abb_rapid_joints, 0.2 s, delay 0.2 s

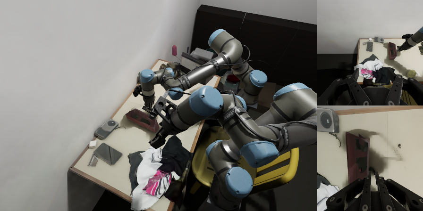R joints -41 -133 -65 -72 91 51, 599 106 94, 1 -1 -100, -4 -100 1, 16. L joints -46 -54 -109 -85 71 39, 378 445 441, 51 0 -86, 1 -100 0, 87. Camera 208 775 1050, 28 -58 -76, -90 -43 0
T_ROB_R: MoveAbsJ [-41.0,-133.4,-65.0,-71.8,91.3,51.2], vmax, fine, tool0;
T_ROB_R: g_MoveTo 16.4;
T_ROB_L: MoveAbsJ [-45.7,-53.7,-108.9,-84.9,71.3,39.5], vmax, fine, tool0;
T_ROB_L: g_MoveTo 87.3;

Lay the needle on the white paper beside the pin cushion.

T_ROB_R: MoveAbsJ [-46.5,-127.9,-81.9,-61.2,91.2,26.3], vmax, fine, tool0;
T_ROB_R: g_MoveTo 16.1;
